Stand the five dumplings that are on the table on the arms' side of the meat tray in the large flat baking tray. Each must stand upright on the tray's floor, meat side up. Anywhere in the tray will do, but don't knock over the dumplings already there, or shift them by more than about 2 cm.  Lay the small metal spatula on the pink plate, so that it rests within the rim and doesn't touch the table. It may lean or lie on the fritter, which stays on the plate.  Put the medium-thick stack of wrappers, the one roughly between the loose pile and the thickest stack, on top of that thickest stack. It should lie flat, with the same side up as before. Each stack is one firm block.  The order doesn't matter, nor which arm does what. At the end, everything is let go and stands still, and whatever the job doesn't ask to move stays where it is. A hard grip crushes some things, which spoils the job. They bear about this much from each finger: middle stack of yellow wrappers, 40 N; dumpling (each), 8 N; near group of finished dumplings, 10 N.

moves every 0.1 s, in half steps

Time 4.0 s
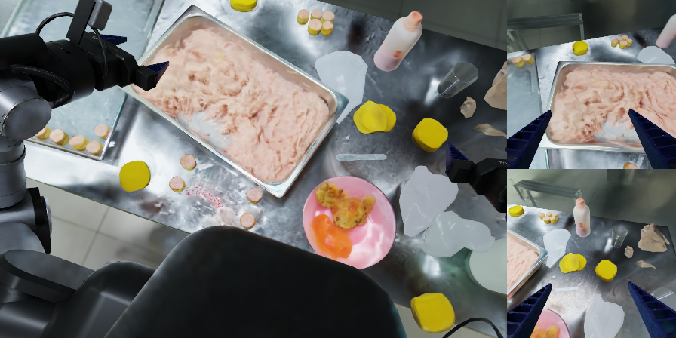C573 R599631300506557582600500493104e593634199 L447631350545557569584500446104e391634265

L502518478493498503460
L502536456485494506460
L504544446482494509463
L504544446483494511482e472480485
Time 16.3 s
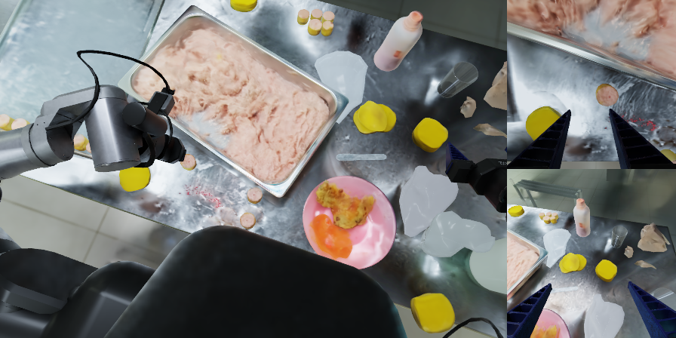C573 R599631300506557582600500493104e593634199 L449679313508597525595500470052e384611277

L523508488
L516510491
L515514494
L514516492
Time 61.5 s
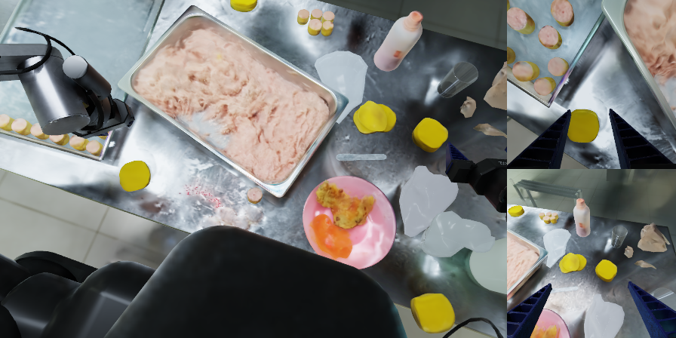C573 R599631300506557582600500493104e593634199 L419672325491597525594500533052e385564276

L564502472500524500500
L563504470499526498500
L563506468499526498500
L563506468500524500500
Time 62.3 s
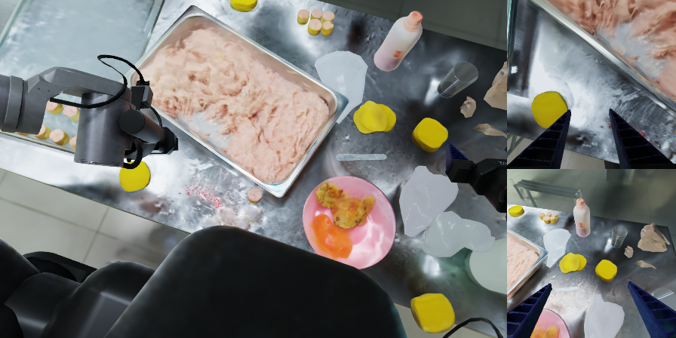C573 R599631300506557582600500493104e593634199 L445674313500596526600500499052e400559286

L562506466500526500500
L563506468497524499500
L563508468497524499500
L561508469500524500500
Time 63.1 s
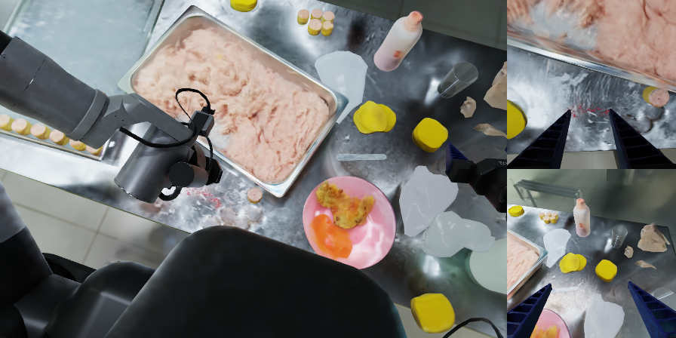C573 R599631300506557582600500493104e593634199 L471677300509597524593500464052e422559295

L561510469498524501500
L561510471499524498500
L561512471499524498500
L561514471500522500500
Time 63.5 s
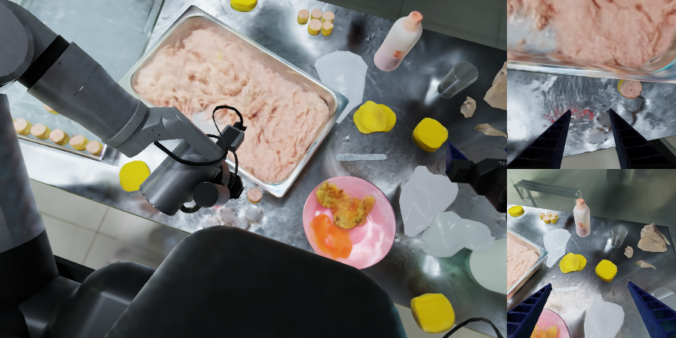C573 R599631300506557582600500493104e593634199 L483679294514597522586500448052e434561298

L538508482500514500500
L531508487500512500500e515524511
L536510483500514500500e516532513
L537512480499512498500
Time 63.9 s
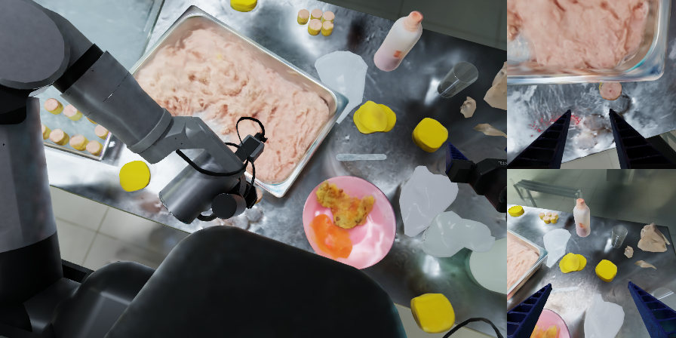C573 R599631300506557582600500493104e593634199 L490681291516597521580500440052e440565299

L521506489500508500500
L517508493
L517512493e505532511
L516512491e497540514
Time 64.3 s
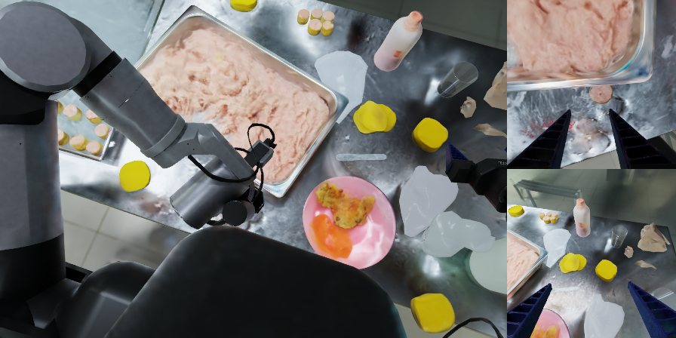C573 R599631300506557582600500493104e593634199 L494683289516597521578500438052e443569300

L514510492
L513508495
L509508496
L509506496e495528509
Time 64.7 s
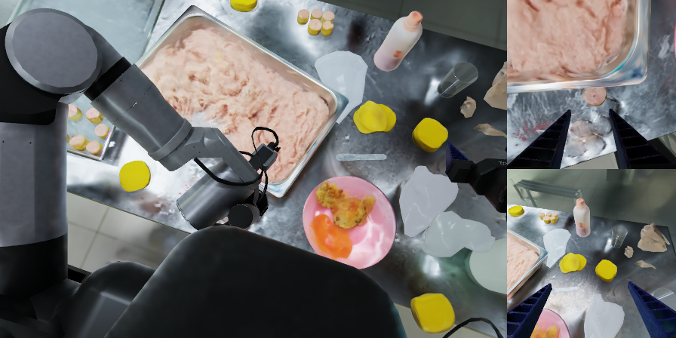C573 R599631300506557582600500493104e593634199 L496684288516597520578500438052e444573301

L509506496e490532508
L511506495
L507504497
hold
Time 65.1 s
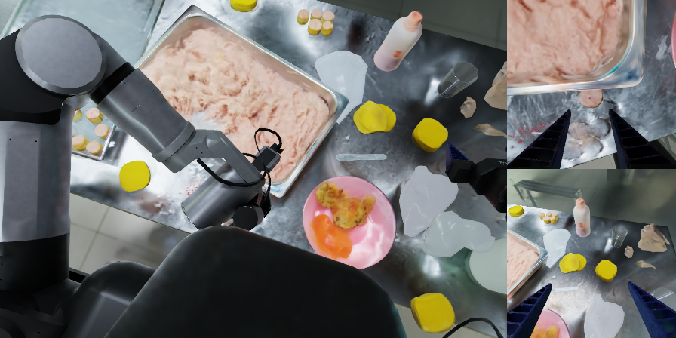C573 R599631300506557582600500493104e593634199 L497685287516597520578500438052e444577302

hold
hold
L504518505500500500495
L508536510500500500495
L506546510498498501495
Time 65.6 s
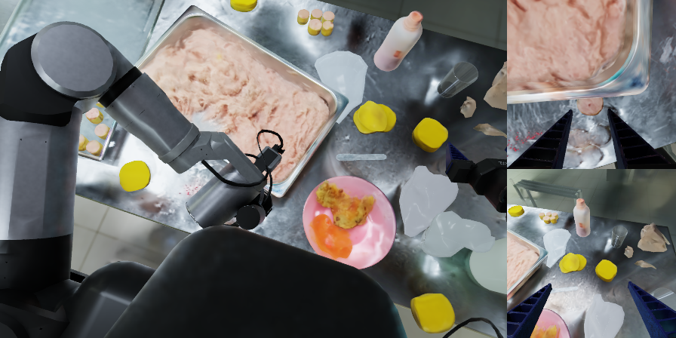C573 R599631300506557582600500493104e593634199 L498690289516597520578500438048e445580303

L506546509498500501495e494558507
L503536507500500500495e486556508
L503528503
L503514501500500500495
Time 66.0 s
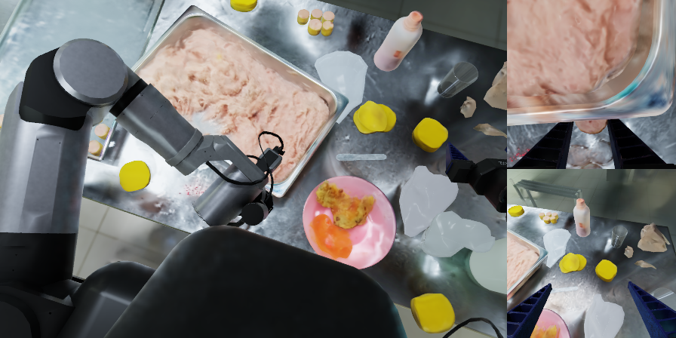C573 R599631300506557582600500493104e593634199 L499696290516597520579500438042e444588304

L502504499500500500495
L500500500500500500495
L500500500500500500495
L500500500500500500495
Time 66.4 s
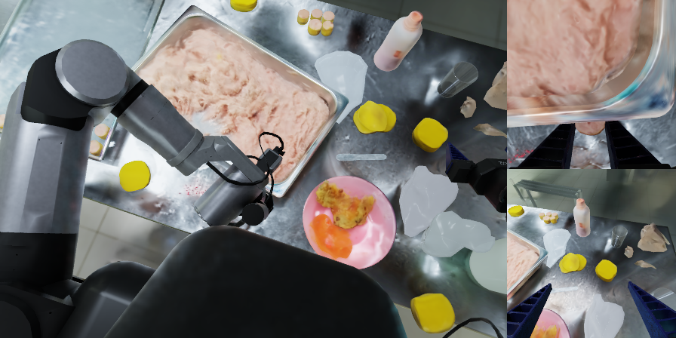C573 R599631300506557582600500493104e593634199 L499697290516597520579500438035e444589304

L500500500500500500495
hold
hold
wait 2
L487464488
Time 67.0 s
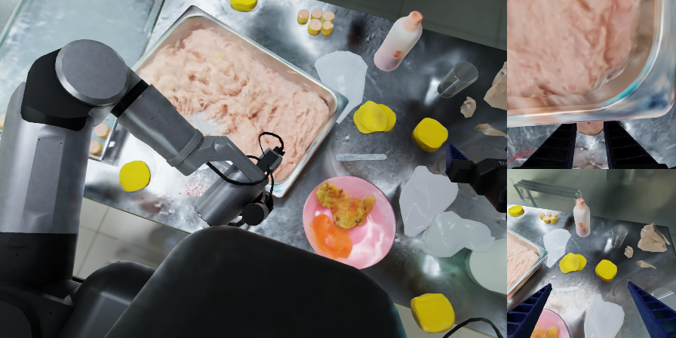C573 R599631300506557582600500493104e593634199 L499695290516597520579500438032e442587304

L472428479
L452412498e426442498
L433414521e395440491
L418424533
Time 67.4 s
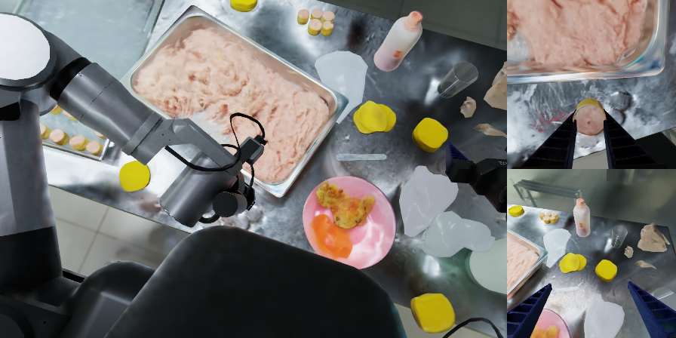C573 R599631300506557582600500493104e593634199 L487679291516597520579500438032e428577302

L415434535
L447464519
L486490503
hold
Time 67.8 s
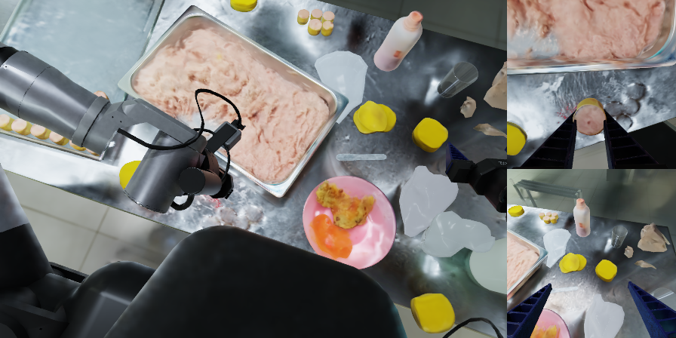C573 R599631300506557582600500493104e593634199 L478673295516597521579500438032e414570298

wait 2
L480494519498494501500
L459488538500486500500
L452484552502480499500
L450486548500482500500
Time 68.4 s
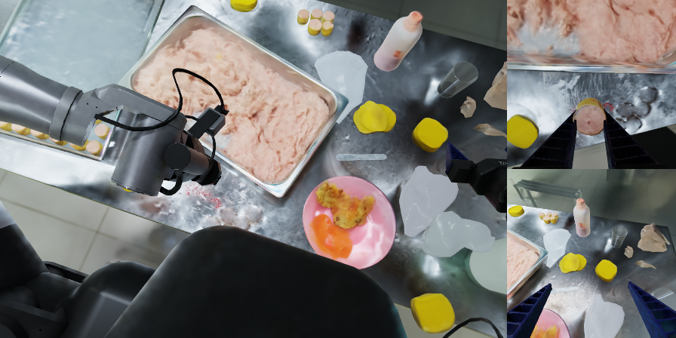C573 R599631300506557582600500493104e593634199 L470670302514597521584500446032e406569294

L450486553500482500500
L449486551500482500500
L451486550502482499500
L451488550502482499500
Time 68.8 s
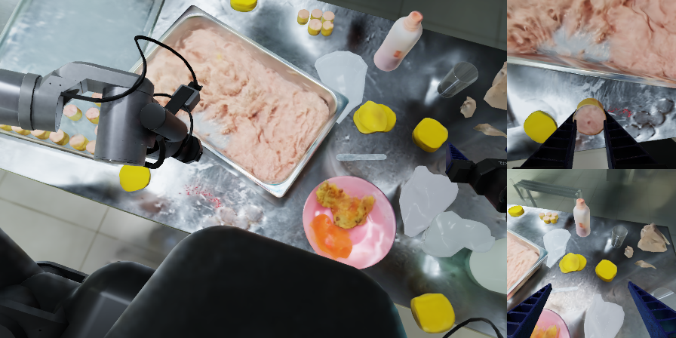C573 R599631300506557582600500493104e593634199 L460667312511597523590500456032e397568288

L449488551500482500500
L448488552500482500500
L448490552500482500500
L447492550500482500500
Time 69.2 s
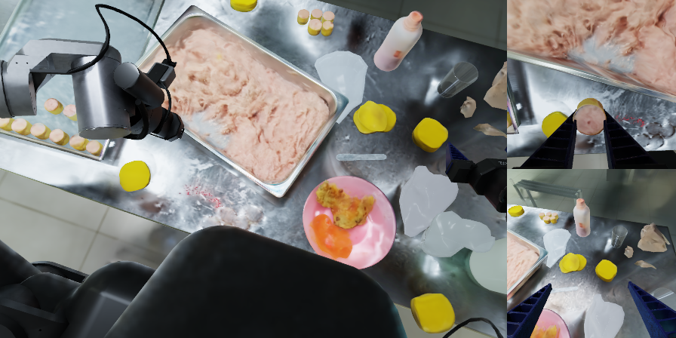C573 R599631300506557582600500493104e593634199 L450665322509597524594500467032e391568284

L447492550500480500500
L447494550500480500500
L445494550500482500500
L445496550500482500500
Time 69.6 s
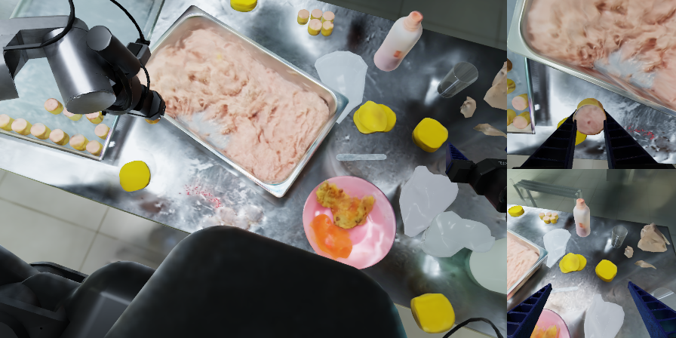C573 R599631300506557582600500493104e593634199 L439663332506597525598499479032e388568281

L445498550501482502500
L445498550501482502500
L445500550500480500500
L444502549500480500500
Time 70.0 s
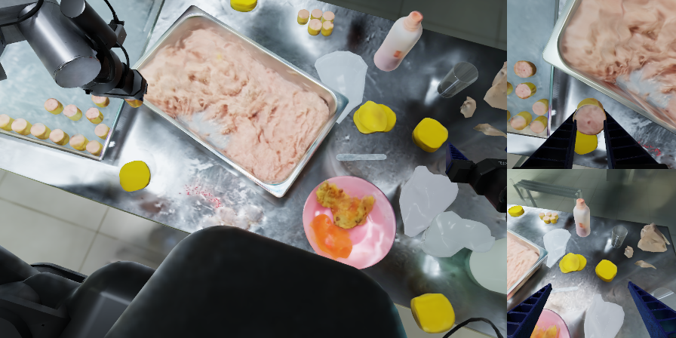C573 R599631300506557582600500493104e593634199 L428663342503597526600499492032e388569281

L444506549500482500500
L447508550500482500500
L447512550498482501500
L447514550498482501500
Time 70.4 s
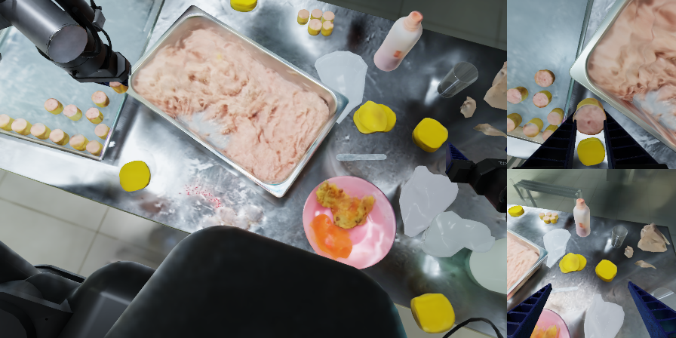C573 R599631300506557582600500493104e593634199 L418664352500597525600499504032e390571284

L447518550501482502500
L446522548501482502500
L449528544500482500500
L449532544501482502500e531520528
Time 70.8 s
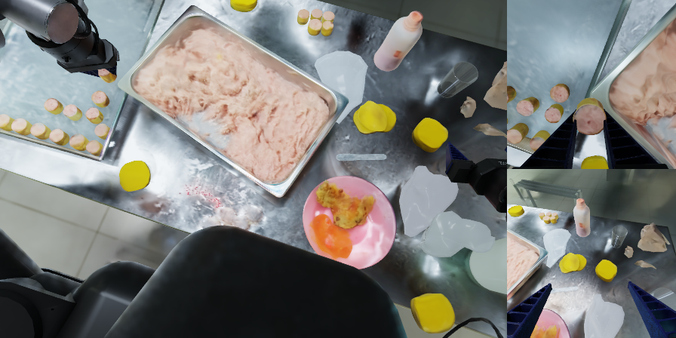C573 R599631300506557582600500493104e593634199 L408669362497597525599499516032e394575289

L451540539501482502500e534526531
L453542539501482502500
L457552533499482503500
L465558530501482502500
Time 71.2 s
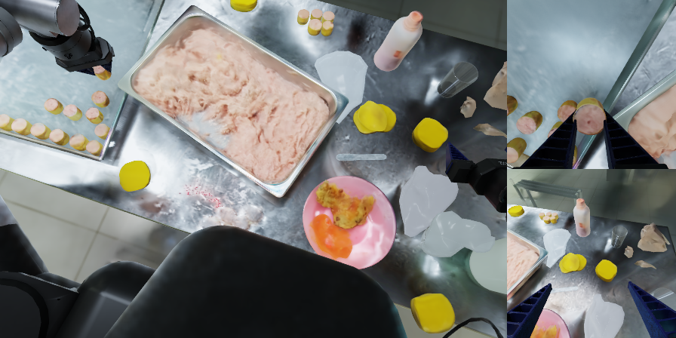C573 R599631300506557582600500493104e593634199 L400679369493597525596499528032e402583295

L472562522500482500500
L476566516500482500500
L484560509501490502500
L489552505
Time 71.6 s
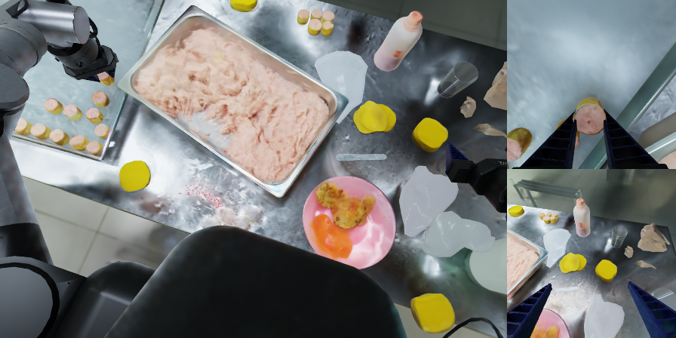C573 R599631300506557582600500493104e593634199 L397691372491597524593500536032e408595298

L494538502
L496528502
L496512502500498500520
L499504498500498500520
